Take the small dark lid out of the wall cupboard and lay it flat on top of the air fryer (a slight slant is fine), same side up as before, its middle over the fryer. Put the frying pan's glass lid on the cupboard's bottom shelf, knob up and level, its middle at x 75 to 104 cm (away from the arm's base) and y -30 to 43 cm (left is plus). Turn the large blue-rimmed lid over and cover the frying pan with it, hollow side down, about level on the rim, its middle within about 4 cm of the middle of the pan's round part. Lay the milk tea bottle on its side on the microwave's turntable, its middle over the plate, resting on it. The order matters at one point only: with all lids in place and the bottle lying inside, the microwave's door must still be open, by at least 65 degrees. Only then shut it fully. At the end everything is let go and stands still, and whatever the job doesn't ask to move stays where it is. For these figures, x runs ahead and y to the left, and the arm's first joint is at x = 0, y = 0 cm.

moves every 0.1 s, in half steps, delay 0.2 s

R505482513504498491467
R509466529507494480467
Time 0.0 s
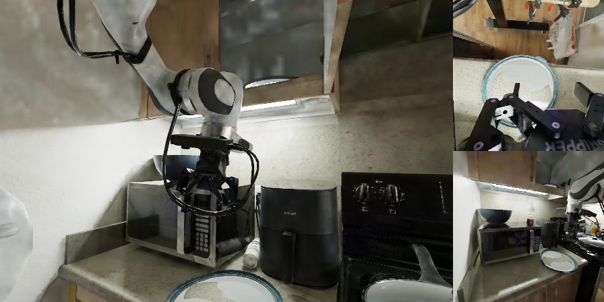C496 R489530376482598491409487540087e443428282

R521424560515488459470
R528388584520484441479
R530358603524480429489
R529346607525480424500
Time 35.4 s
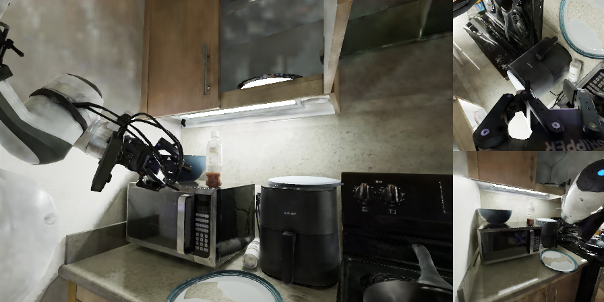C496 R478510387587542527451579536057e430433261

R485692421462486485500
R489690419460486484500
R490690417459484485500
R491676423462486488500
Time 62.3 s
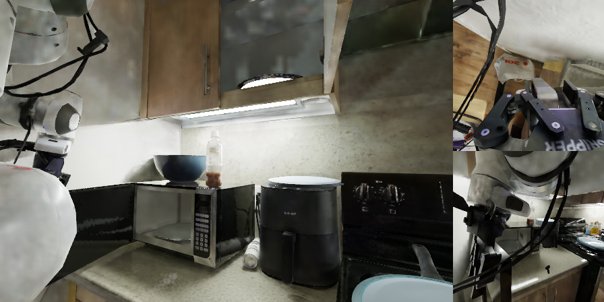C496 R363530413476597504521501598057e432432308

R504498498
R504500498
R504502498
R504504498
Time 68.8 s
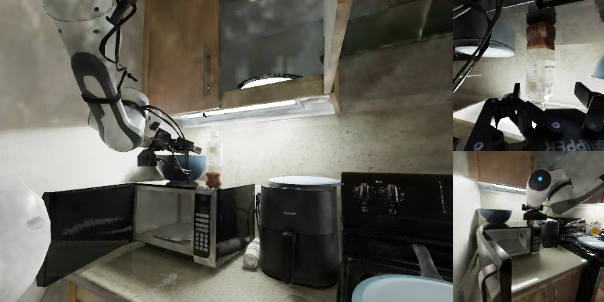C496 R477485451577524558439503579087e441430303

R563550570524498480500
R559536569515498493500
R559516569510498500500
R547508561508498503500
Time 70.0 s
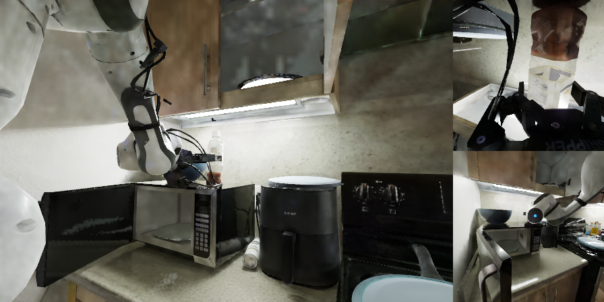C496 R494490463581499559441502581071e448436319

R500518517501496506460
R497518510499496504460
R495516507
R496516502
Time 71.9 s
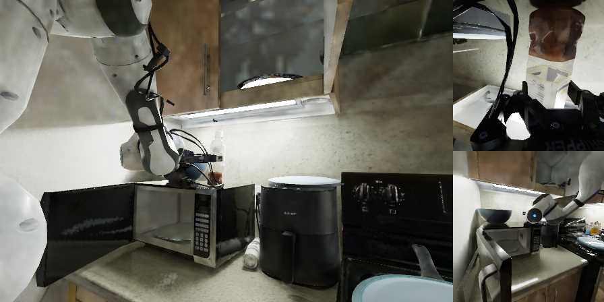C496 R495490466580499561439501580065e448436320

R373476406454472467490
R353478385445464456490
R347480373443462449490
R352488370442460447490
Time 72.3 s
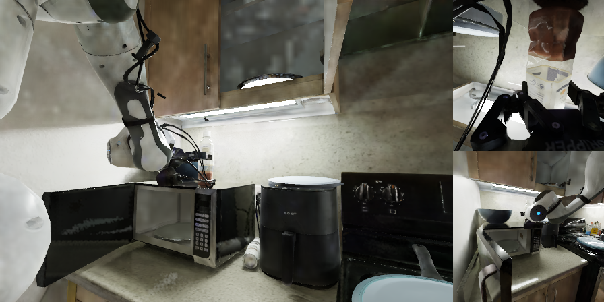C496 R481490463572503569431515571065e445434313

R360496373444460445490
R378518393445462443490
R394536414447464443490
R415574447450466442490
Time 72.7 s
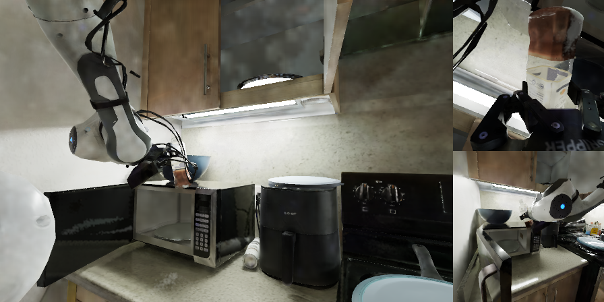C496 R457493451555512582424547544065e439429298

R430602474451468441490
R441626500453468442490
R444642519453466442490
R445652532454466445490
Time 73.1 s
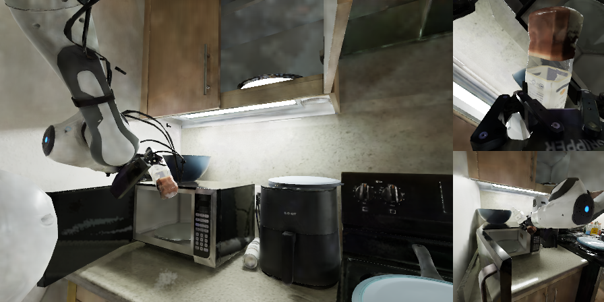C496 R443505445543522588433573515065e437429294

R442652540454464445490
R449636554457468450490
R458622566464472454490
R481594585474482467490
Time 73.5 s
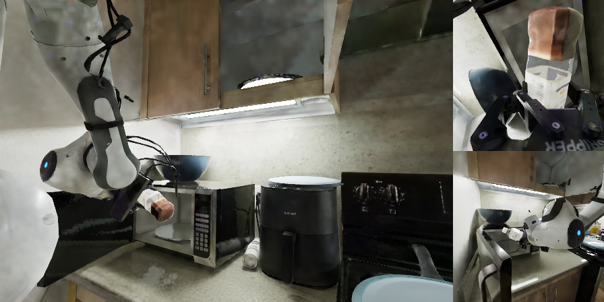C496 R435530447535534587453587485065e440432309

R502570600484490474490
R523546612493498483490
R539532621498504486490
R547520620501508488490
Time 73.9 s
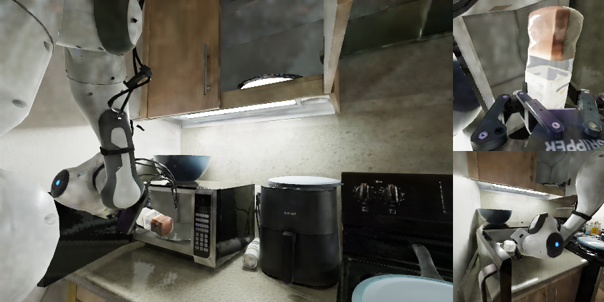C496 R431548457532543585467589468065e443440326

R549512616503510490490
R550504609503510492490
R549498604503512492490
R549494597502512494490
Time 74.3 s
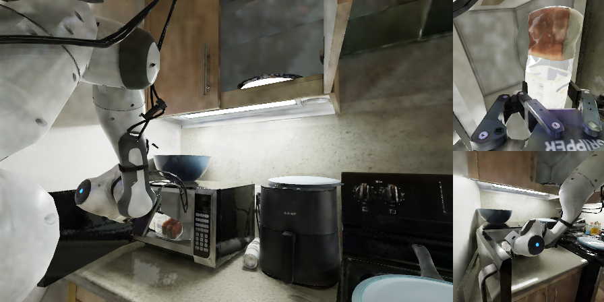C496 R438555472535543583469589467065e446449339

R547492593502512494490
R539494577502510494490
R531498564501506496490
R522500548501504496490
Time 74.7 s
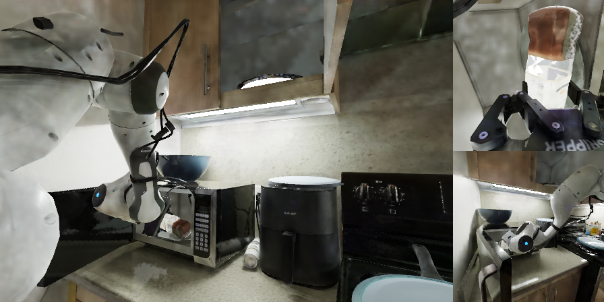C496 R445558485540542582468590469065e449458347

R519500538
R513494529
R511494523
R507492517
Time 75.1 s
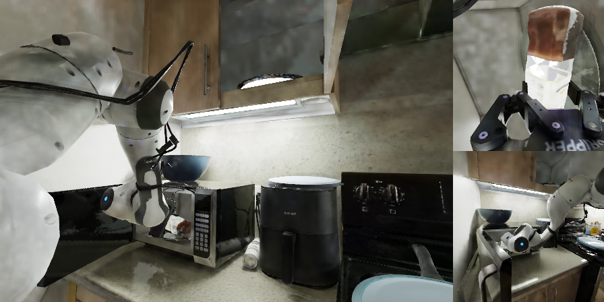C496 R448561491541541581468590470065e450464352

R505490511
R504488508500502497514
R503486507500502497514
R504486505498502499514
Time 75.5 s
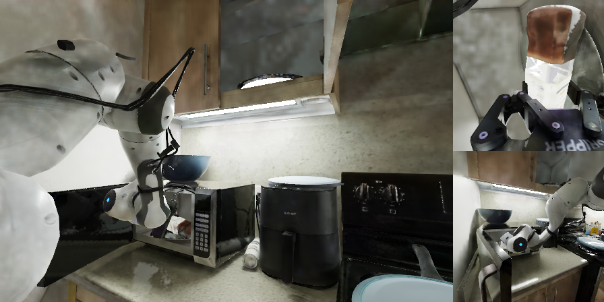C496 R449562493542541581469590471065e450466353

R504484505500502497509
R500484503
R500488500
R498490499
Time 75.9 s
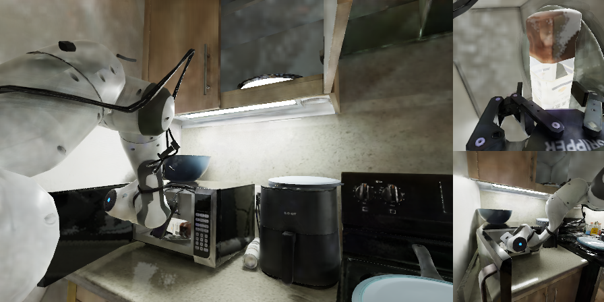C496 R449561494542541581469590471079e450466353

R498492499
R497492498
R500494497
R501496496
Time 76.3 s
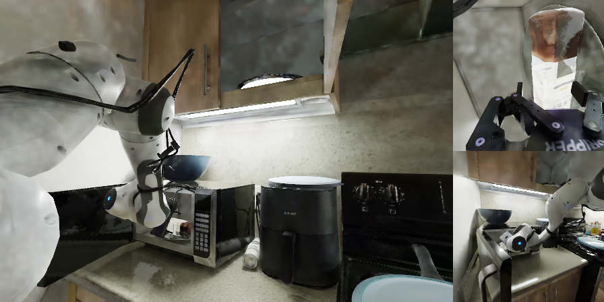C496 R449561494543541581469590470079e450466353

R503496495
R503496495
R503496495
R503498495
R502498494
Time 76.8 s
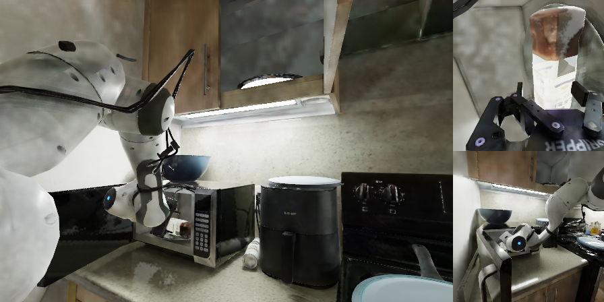C496 R449560494543541581469590470079e450466353

R502500494
R502500494
R501500496
hold
hold
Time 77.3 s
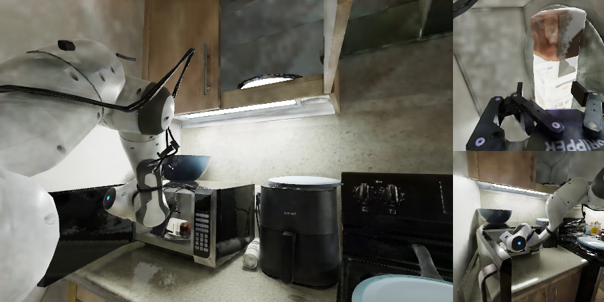C496 R449560494543541581470591471079e450466353

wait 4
R494496488
R487492473
R472480443
R461468418
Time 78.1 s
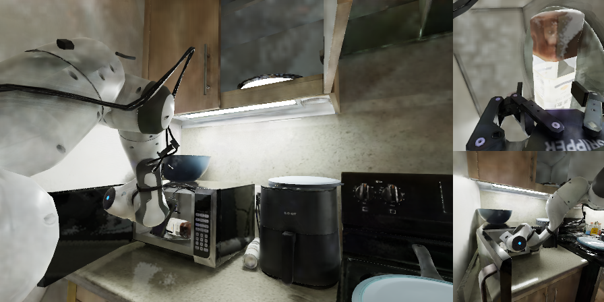C496 R449560493543541580470591470079e450465352

R452454395501500506500
R450442378499502509500
R454424361491504516500
R459408350487508522500
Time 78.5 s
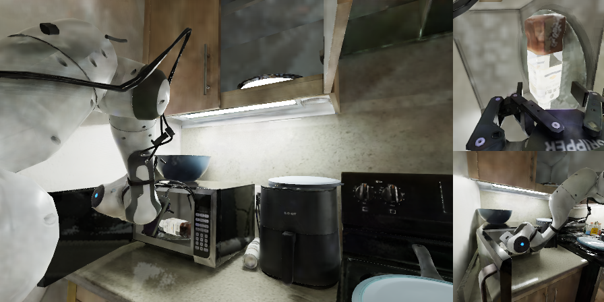C496 R442557484542542580469590469079e448458347

R457392351481510530460
R456382355477512535460
R452376377477516540460
R463404414484512533460
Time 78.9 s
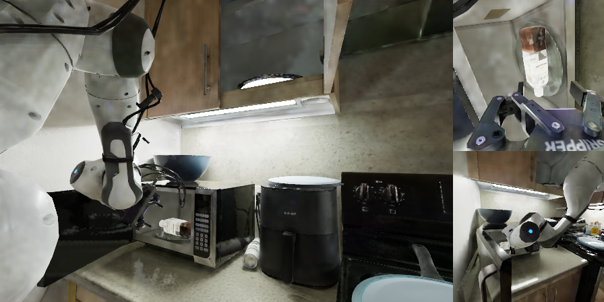C496 R435546465541553574457583464072e445443331

R459406434486514534460
R467436457487510528460
R458426465486516534460
R462434478489512529470
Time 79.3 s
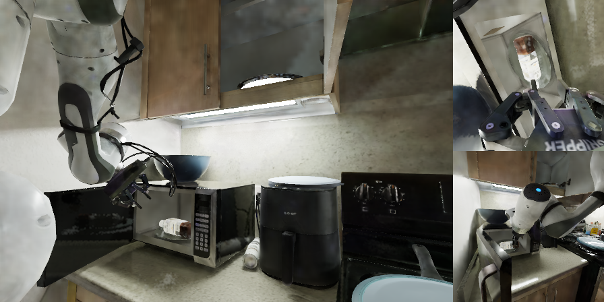C496 R429531450537567564440570462034e441434314

R451412475486518537479
R463424483490516527488
R445412478486522534500
R426402476482526539500
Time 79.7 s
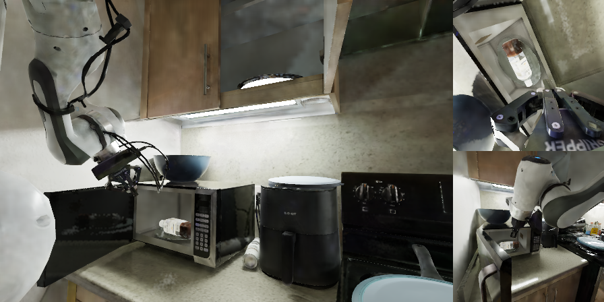C496 R422523445530578555425555462001e438431305

R397410478477530543500
R377418483477530543500
R359446490478528538500
R351470499477530535500
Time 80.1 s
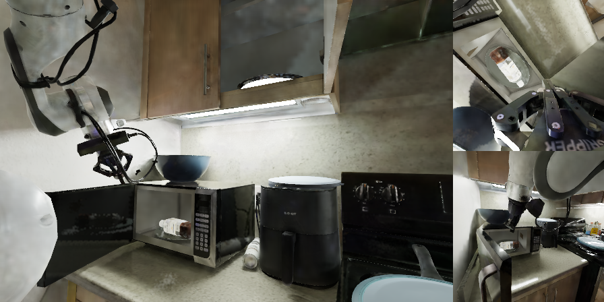C496 R412512438521588542412535470000e436430300

R347488508477532535500
R344498516474532536500
R359500522477530533500
R374498525479528529500
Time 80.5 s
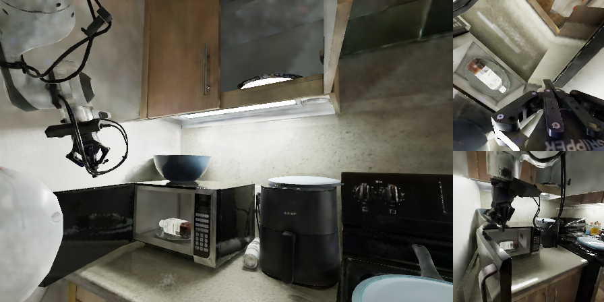C496 R391508431511595529404518478000e434431304

R406494529485522524500
R430492529489518519500
R459488530493514513500
R475486529497512508500
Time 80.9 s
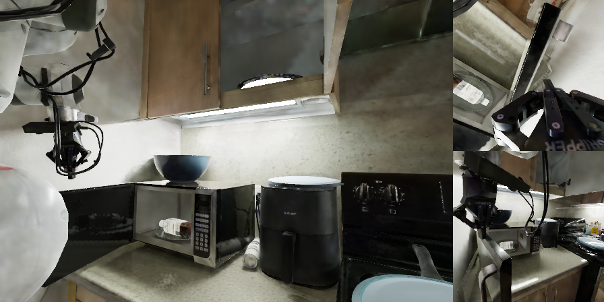C496 R374509430502598519401505487000e433434314

R483486527498508506500
R487486525499508504500
R488486523499508504500
R488488523499508504500
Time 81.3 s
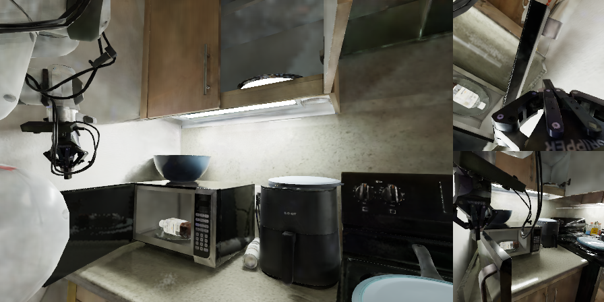C496 R371509431500599517401502489000e433435317

R491488523499506504500
R495490521
R500492514
R501494508
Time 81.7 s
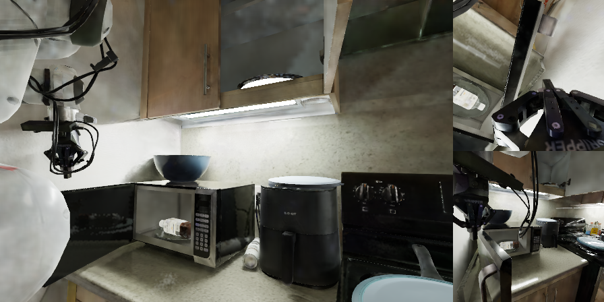C496 R370509432499599516400500492000e433436319

R503496502
R503498500
R504498498
R504500498
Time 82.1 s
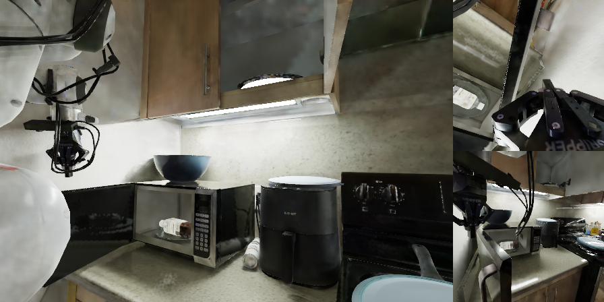C496 R370508434498599516400499493000e433437320

R507500497
R507500497
R505500496
R504500498
R502500497
R502500497
R502500497
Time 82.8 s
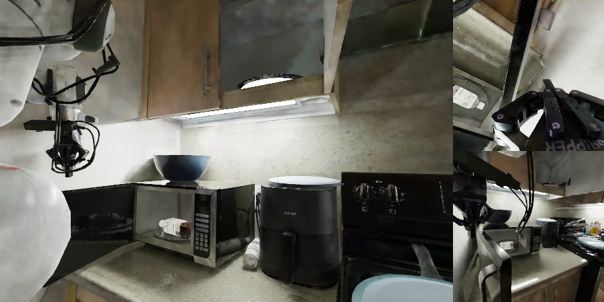C496 R370508434498599516400500493000e433437320

R502500497
R502500497
R502500497
hold
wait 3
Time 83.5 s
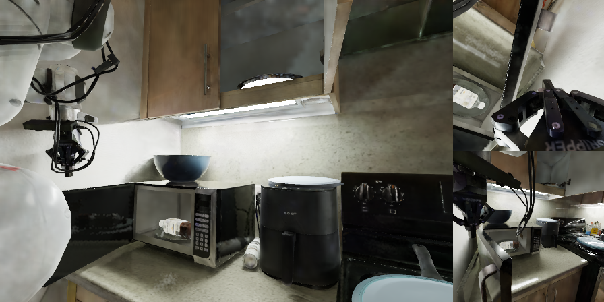C496 R370508434499599516400500493000e433437320

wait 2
R499514502
R499530502
R499562502
R497588505
R512590504503502502500
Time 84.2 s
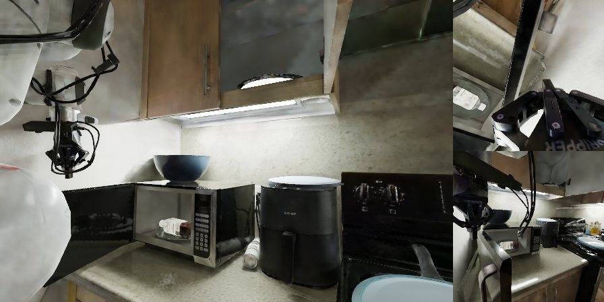C496 R371510433500599516400501493000e433437320

R526584501503504502500
R557556496503508502500
R583528490503512502500
R610506487506520502500
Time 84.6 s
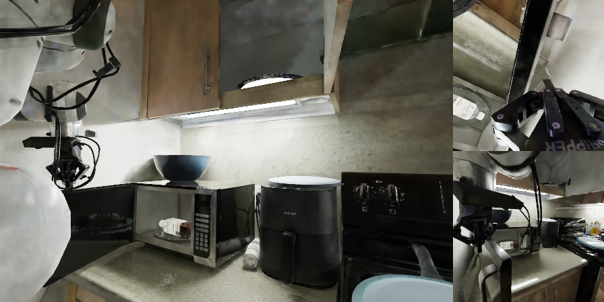C496 R373522432500599515400501494000e434437319

R629496481505524503500
R643492486505526503500
R646494491503528502500
R649496505503528502500
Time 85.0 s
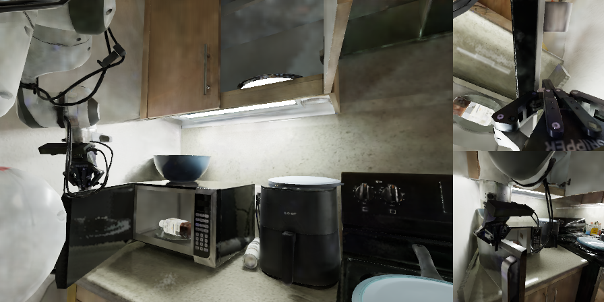C496 R389525432502599516400501505000e436434315

R645498517502528504500
R636500533504528505500
R631502547504528505500
R617502559503526507500
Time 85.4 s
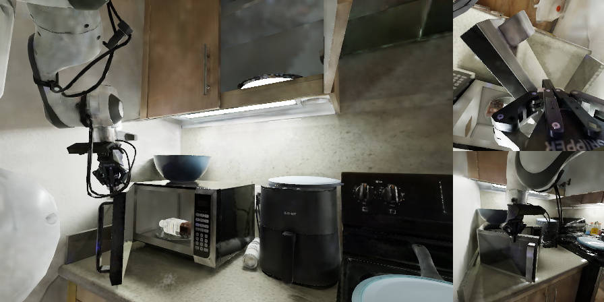C496 R413524432506599516402503521000e438432309

R606502571503526507500
R587502582501524506500
R575506588501524506500
R562508586500520503500
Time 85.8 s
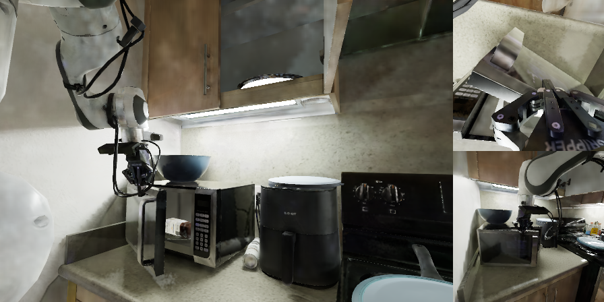C496 R433523438508598516406502535000e442433311

R552508582498518503500
R543508575496514502500
R533506570496512502500
R530506568496510502500
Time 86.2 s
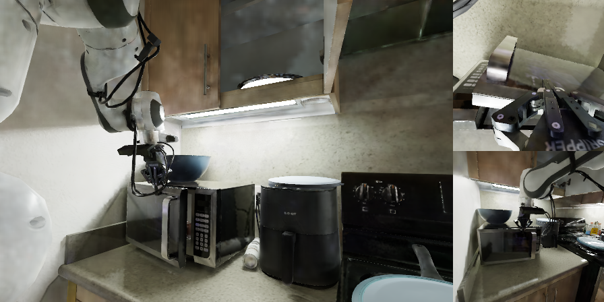C496 R444524447509598517411500545000e445435318

R528506564499508502500
R521506557499506502500
R517506549
R509506536
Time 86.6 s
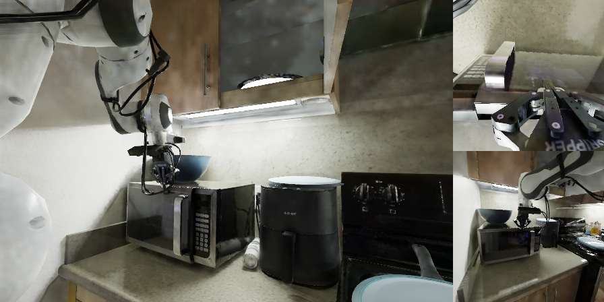C496 R449524453509598516413500550000e447439324

R503506527
R502504528
R502504528
R502504528
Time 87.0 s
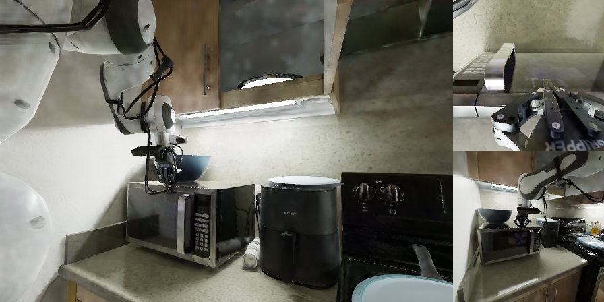C496 R450524455509598515414500551000e448440326

R502504528
R502504528
R502504528
R503504527
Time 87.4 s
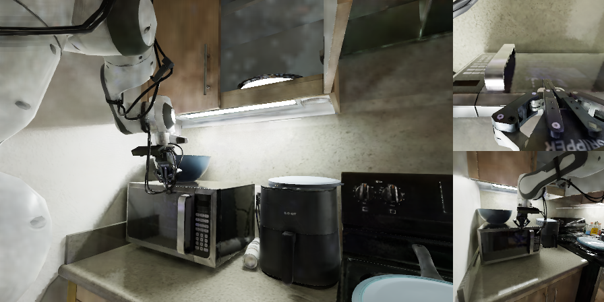C496 R450524455509599514414501551000e448440327

R503504527
R498500516
R492498504
R479488478
R468480452
R467444437502500501540
R471408427502500501540
R480392429500500503540
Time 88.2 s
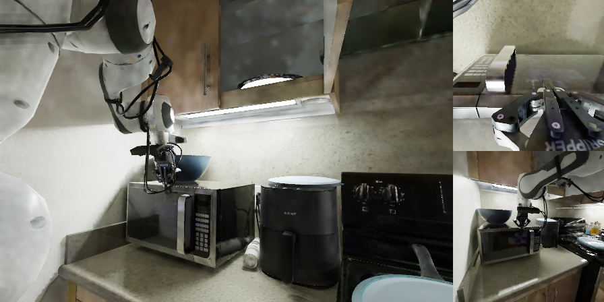C496 R449523453510599514414501551001e447439325

R486392434500500503540
R488420447499498504540
R490450459499498504540
R493480473497496505540
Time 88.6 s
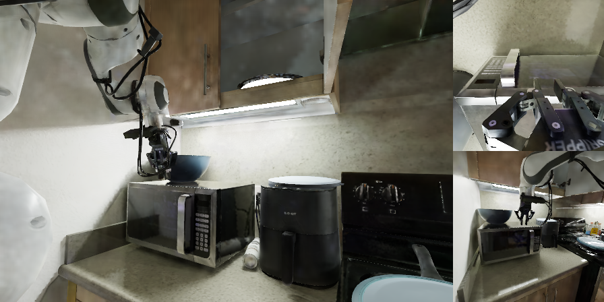C496 R447508446511598515415501552033e445435316

R494498481497496505540
R493504485497494505533
R494504488498494506524
R493502490498494506515
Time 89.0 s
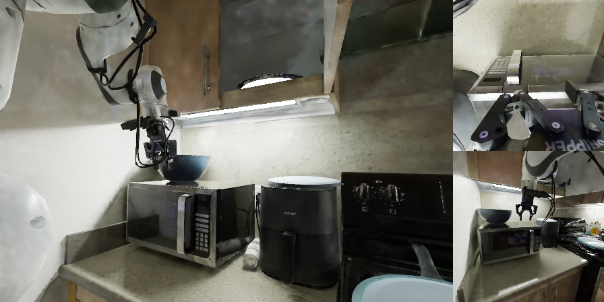C496 R447503443512598515415502553068e444433312

R493500490498494506506
R494500491
R496498492
R496498495
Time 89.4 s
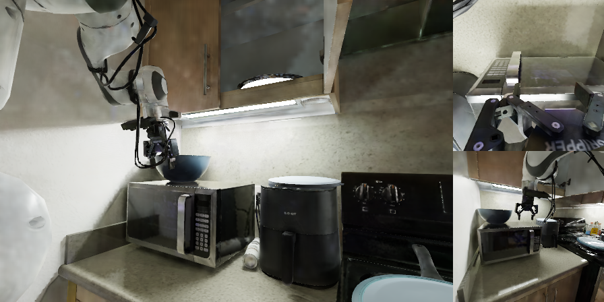C496 R447503442509598515414500552087e444433312

R495500497
hold
hold
hold
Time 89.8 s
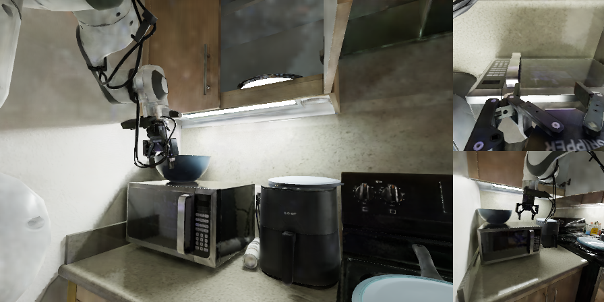C496 R446503441508599515414500551087e444433311

hold
hold
hold
hold
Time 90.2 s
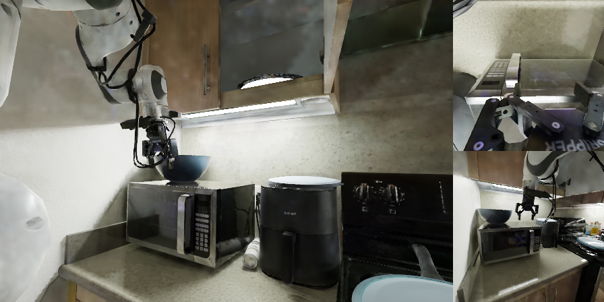C496 R446503441508599515414500550087e444433311

hold
hold
hold
hold
